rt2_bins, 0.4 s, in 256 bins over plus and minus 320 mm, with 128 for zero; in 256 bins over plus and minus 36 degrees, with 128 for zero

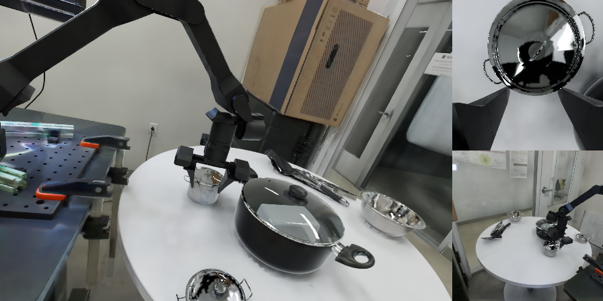R 425 50 64, 2 7 -100, 94 -35 0, 66. Camera 172 -444 391, 46 81 -36, 88 -38 27

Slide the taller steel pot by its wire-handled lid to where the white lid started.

0 127 136 128 128 127 111 59
